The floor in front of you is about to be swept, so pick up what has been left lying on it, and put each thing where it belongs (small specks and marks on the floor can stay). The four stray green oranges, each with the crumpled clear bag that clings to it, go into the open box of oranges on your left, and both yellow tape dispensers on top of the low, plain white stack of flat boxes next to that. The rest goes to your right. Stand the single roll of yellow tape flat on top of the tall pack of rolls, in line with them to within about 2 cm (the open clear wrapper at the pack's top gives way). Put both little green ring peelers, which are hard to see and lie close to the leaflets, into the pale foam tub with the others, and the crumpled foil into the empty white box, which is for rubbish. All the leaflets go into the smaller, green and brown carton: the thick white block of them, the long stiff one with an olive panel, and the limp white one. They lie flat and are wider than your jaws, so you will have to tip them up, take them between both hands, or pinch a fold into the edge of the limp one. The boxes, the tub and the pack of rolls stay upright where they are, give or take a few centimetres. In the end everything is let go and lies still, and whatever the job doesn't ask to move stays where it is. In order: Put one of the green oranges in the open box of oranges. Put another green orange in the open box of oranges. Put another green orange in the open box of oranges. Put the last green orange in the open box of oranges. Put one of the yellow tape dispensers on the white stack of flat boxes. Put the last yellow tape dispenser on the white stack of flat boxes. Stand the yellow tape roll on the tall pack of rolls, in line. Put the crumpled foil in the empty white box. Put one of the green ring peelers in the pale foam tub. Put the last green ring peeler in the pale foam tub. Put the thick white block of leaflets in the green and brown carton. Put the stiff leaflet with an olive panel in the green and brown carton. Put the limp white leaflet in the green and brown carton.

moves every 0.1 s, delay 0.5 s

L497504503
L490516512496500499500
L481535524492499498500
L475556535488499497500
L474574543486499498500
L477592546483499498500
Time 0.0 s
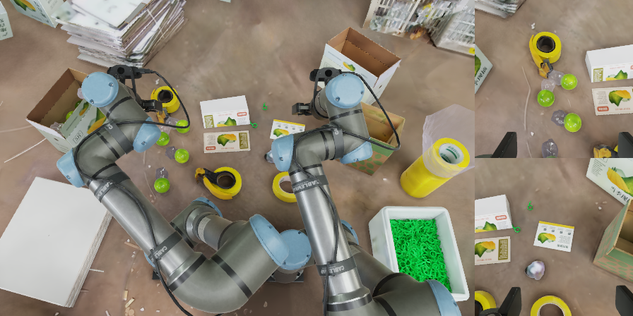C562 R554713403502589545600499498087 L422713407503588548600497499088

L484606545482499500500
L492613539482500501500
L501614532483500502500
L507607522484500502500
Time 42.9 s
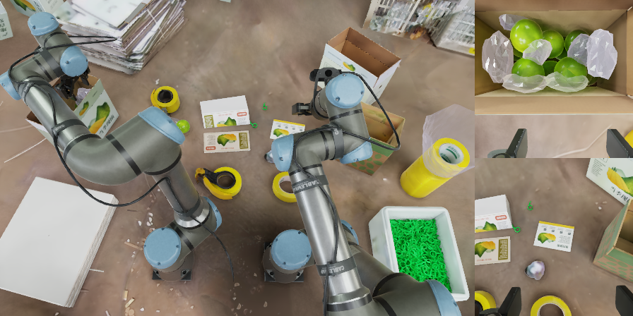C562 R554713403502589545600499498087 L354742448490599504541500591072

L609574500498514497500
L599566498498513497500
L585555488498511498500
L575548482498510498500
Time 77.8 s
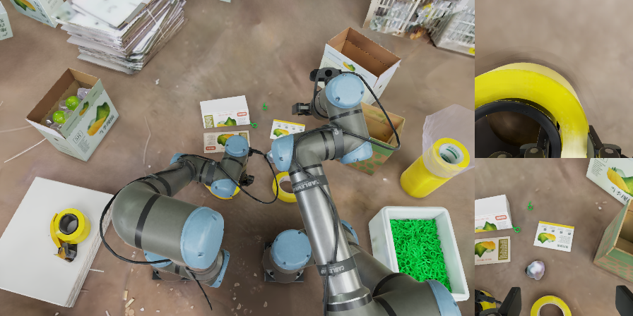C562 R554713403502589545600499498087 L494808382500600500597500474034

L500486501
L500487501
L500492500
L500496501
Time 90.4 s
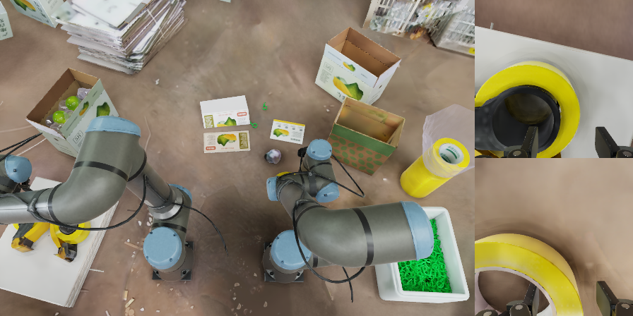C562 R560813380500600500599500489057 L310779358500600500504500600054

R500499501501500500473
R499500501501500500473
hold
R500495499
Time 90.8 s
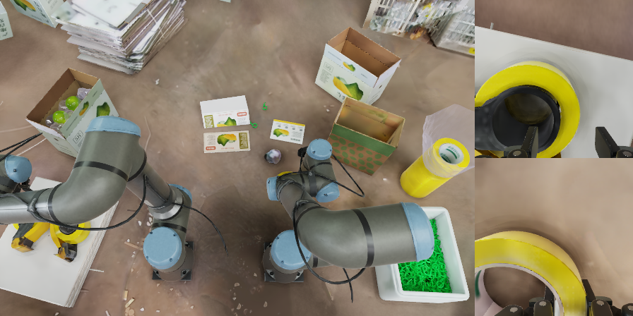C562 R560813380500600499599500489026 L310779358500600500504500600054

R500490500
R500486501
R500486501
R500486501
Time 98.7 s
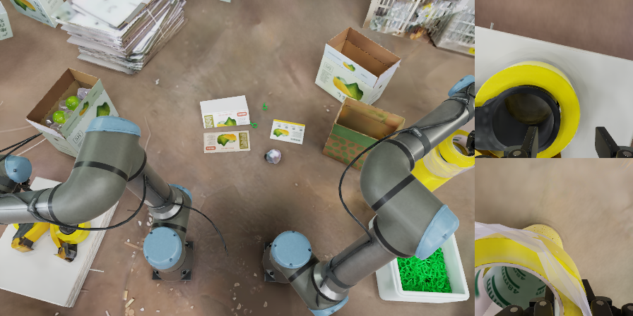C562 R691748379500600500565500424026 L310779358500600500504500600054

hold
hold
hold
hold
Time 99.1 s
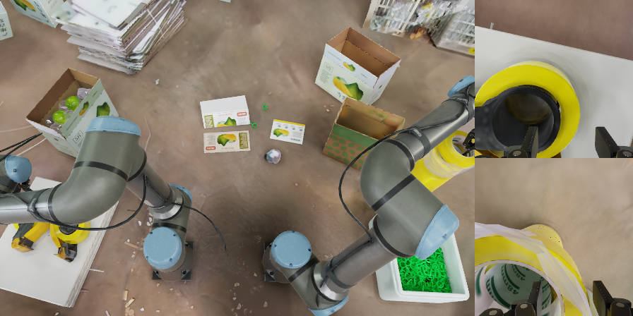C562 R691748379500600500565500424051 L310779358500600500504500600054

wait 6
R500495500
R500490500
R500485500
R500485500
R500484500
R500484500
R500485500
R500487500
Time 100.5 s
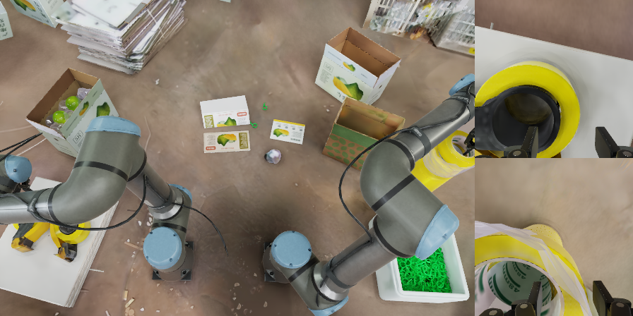C562 R691746379500600500565500424051 L310779358500600500504500600054

R500493500
R500497500
hold
hold
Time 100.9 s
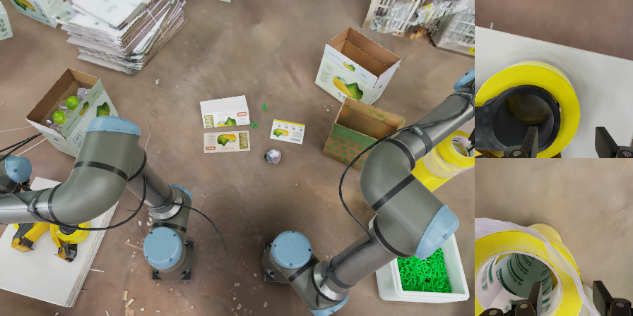C562 R691740379500600500565500424051 L310779358500600500504500600054

R501493501
R502476502
R503455502
R501444501
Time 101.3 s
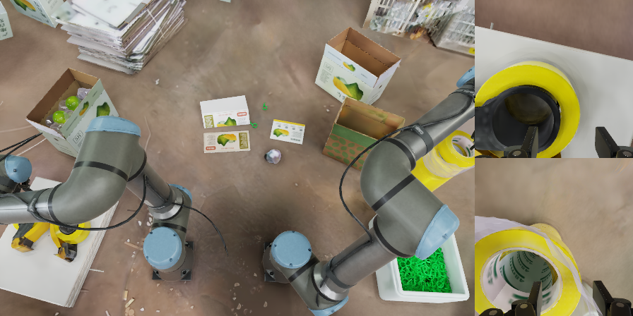C562 R691738379500600500565500424051 L310779358500600500504500600054

R499446499
R497462498
R498481498
R499496499
hold
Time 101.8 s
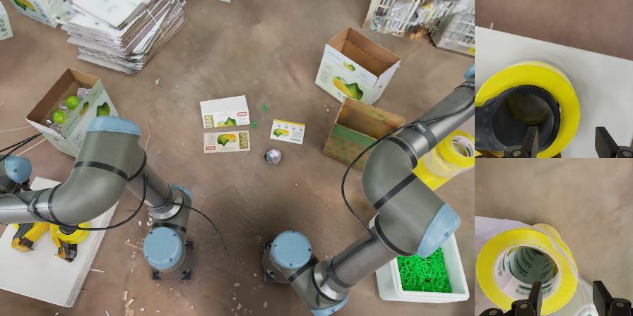C562 R691725379500600500565500424051 L310779358500600500504500600054

hold
hold
R501507501
R503524502
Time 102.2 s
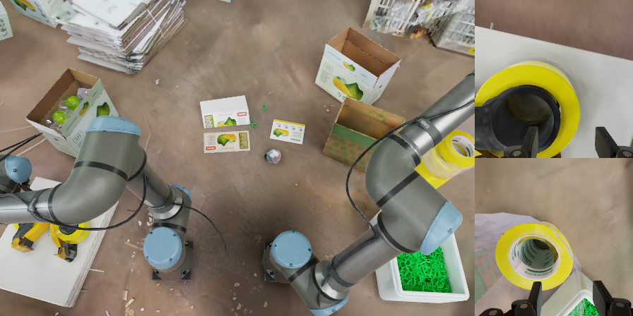C562 R691715379500600500565500424051 L310779358500600500504500600054

R503544502
R501556500
R497554498
R496539497
R498518498
R500503499
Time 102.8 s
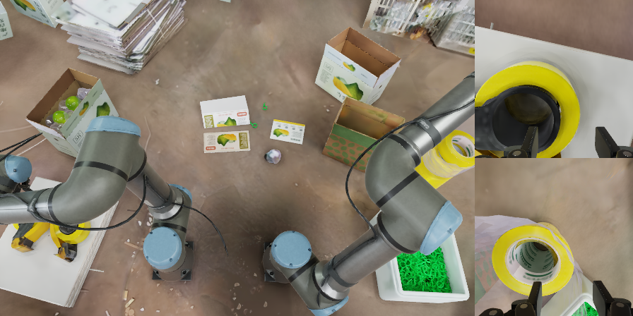C562 R692723379500600500565500424051 L310779358500600500504500600054

R500498500
hold
hold
hold
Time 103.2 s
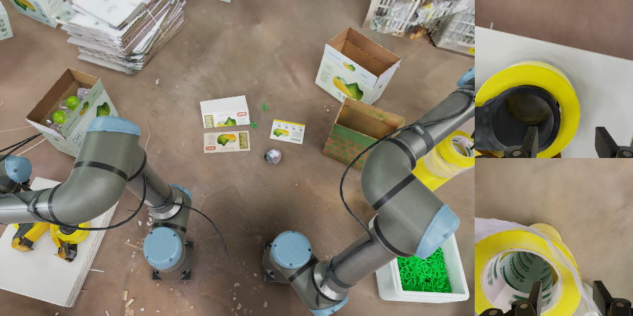C562 R691739379500600500565500424051 L310779358500600500504500600054

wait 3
R500504500
R500509500
R500513500
R500514499
R500514499
R500514500
R500513500
R500512500
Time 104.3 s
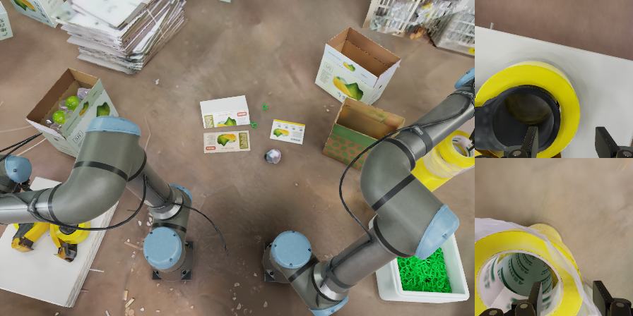C562 R691741379500600500565500424051 L310779358500600500504500600054

R500511499
R500510500
R500507500
R500504500
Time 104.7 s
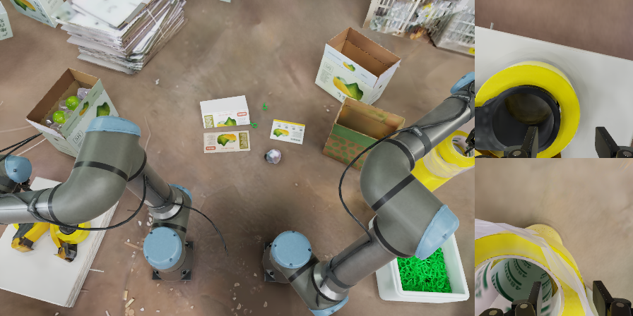C562 R691746379500600500565500424051 L310779358500600500504500600054

hold
R500501500499500500460
R500500500499500500460
R500500500500500500460
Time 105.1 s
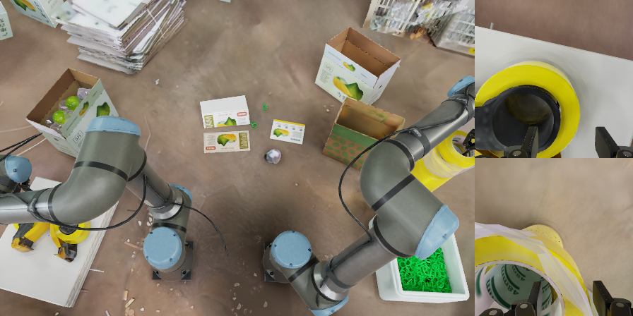C562 R691749379500600500565500424051 L310779358500600500504500600054

R500500500500500500465
R500501500500500500473
R500500499499500500473
R500500499500500500473
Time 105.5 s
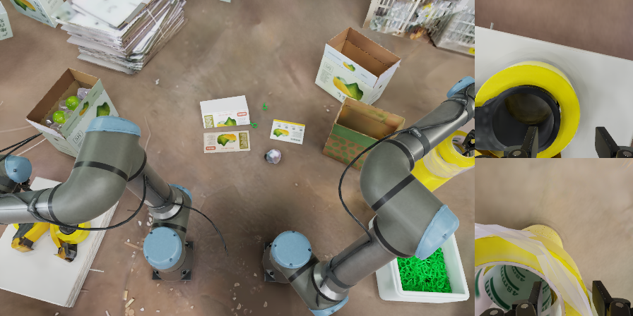C562 R691749379500600500565500424035 L310779358500600500504500600054

hold
R499497499
R498493499
R496493498
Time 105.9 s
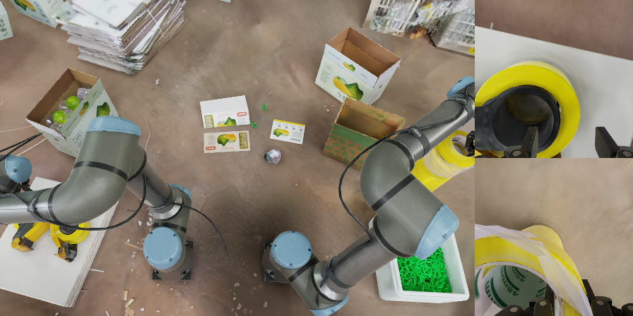C562 R691749379500600500565500424026 L310779358500600500504500600054

R495493499
R495496499
R495497499
R496497499
R496497499
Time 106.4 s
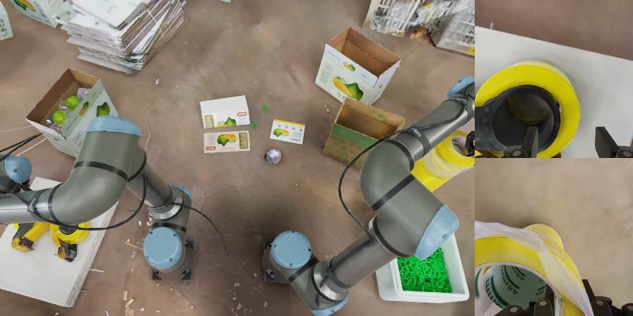C562 R690748378500600500565500424026 L310779358500600500504500600054

R497497500
R497498499
R497498500
R497498500
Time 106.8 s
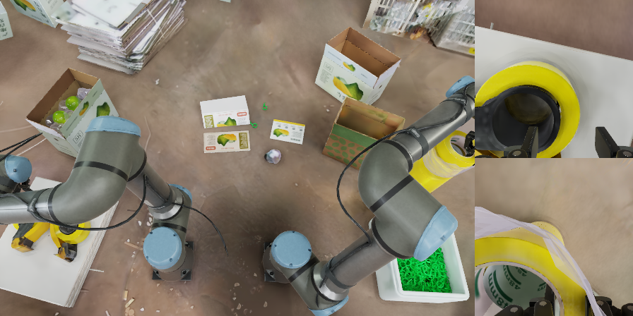C562 R688748378500600500565500424026 L310779358500600500504500600054

R497497500
R497497499
R498497500
R499498500
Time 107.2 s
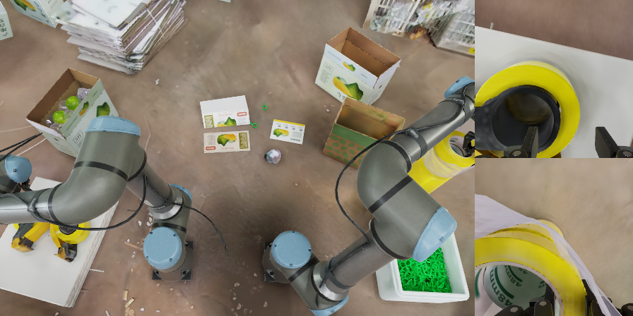C562 R687748377500600500565500424026 L310779358500600500504500600054

R499499501
R499500500
R499500500
R499500500
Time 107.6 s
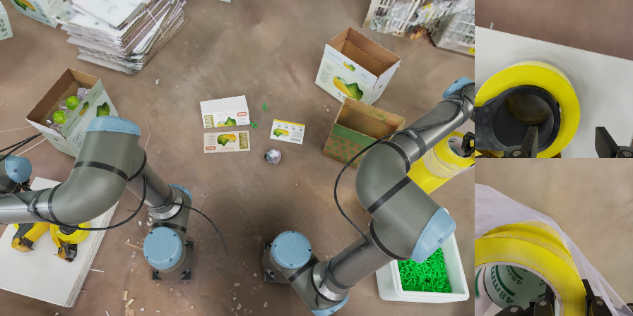C562 R687748377500600500565500424026 L310779358500600500504500600054

hold
hold
hold
hold
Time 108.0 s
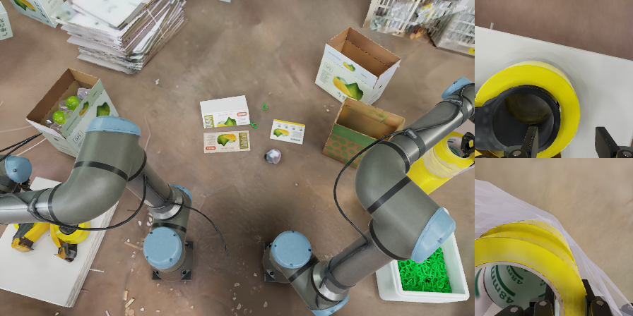C562 R686749377500600500565500424026 L310779358500600500504500600054

R500499500500500500525
R500499500500500500525
R500499500500500500525
R500499500500500500518
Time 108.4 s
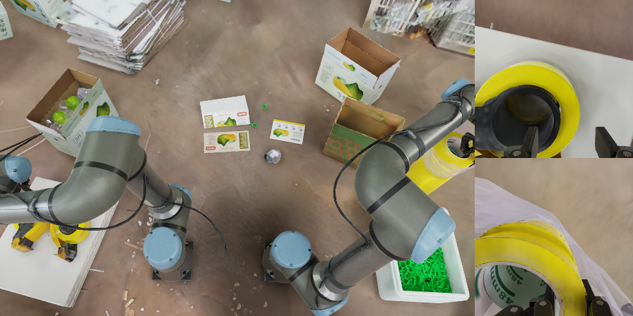C562 R686749377500600500565500424026 L310779358500600500504500600054

R500499500500500500506
hold
R500495500
R500489500
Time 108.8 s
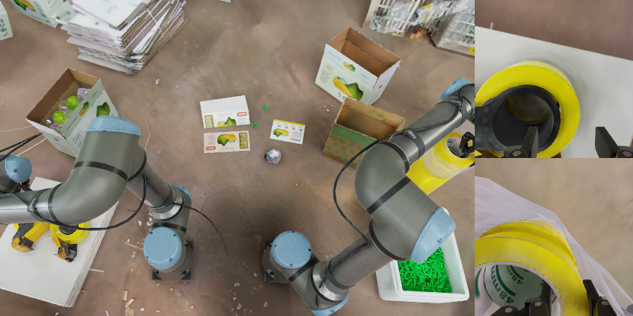C562 R686749377500600500565500424045 L310779358500600500504500600054

R500485500
R500485500
R500485500
R500485500
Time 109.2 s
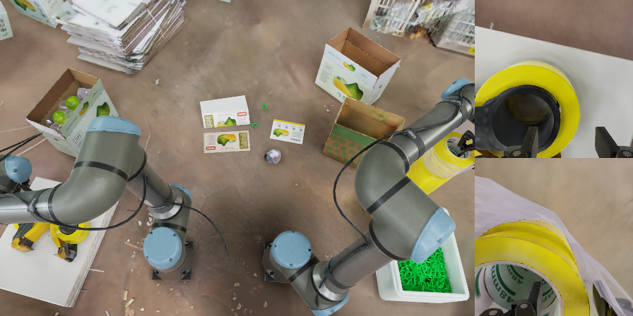C562 R686748377500600500565500424051 L310779358500600500504500600054

R500486500
R500487500
R500492500
R500497500
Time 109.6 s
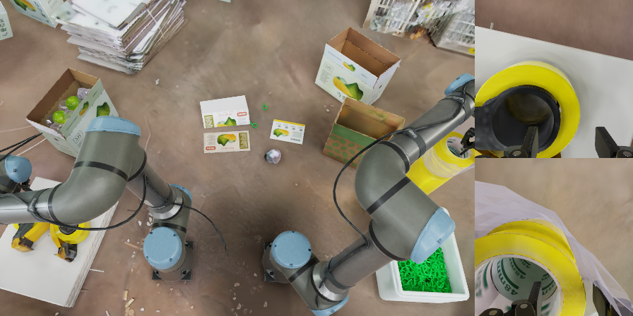C562 R686743377500600500565500424051 L310779358500600500504500600054

hold
hold
R501493501
R502476502
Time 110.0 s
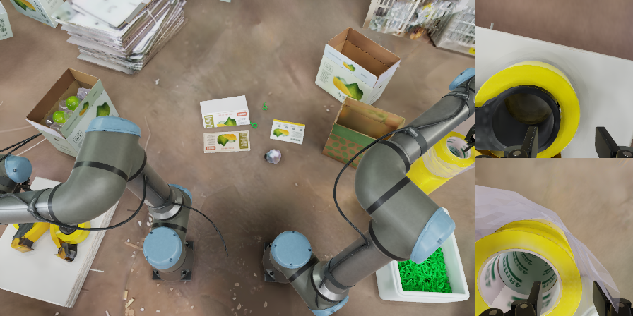C562 R686738377500600500565500424051 L310779358500600500504500600054

R503456502
R501445501
R499447499
R498462498
R499483499
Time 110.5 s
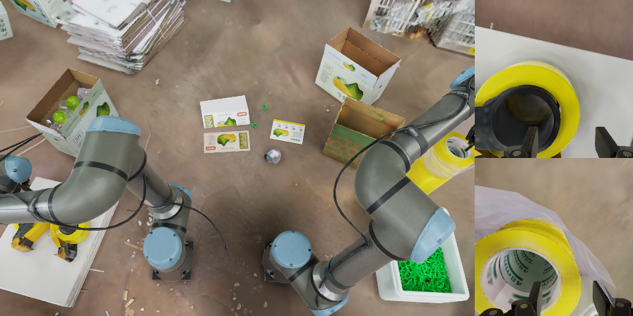C562 R686735377500600500565500424051 L310779358500600500504500600054

R500497500
R501502500
hold
hold
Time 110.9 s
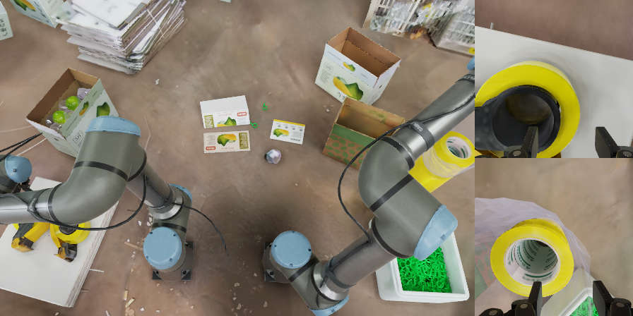C562 R686716377500600500565500424051 L310779358500600500504500600054

hold
hold
R491500509
R466499530
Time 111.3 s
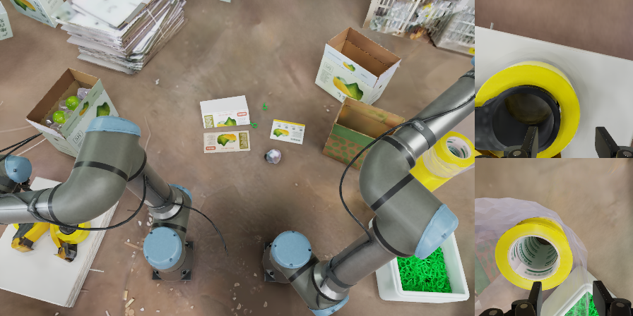C562 R686715377500600500565500424051 L310779358500600500504500600054

R428499557
R392500574500499500500
R367505574
R408504545
R405508532500499499500
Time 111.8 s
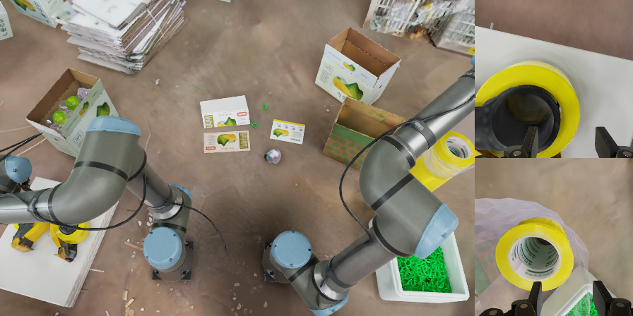C562 R683716381500600500565500424051 L310779358500600500504500600054

R397513524
R368520522
R397518507501499500500
R435513500
